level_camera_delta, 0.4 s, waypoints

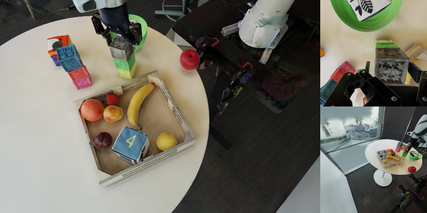R -123 508 473, -1 100 -1, 94 0 -34, 77. Camera 648, 0 89 45, 100 0 0

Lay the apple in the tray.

R517448502500500500512
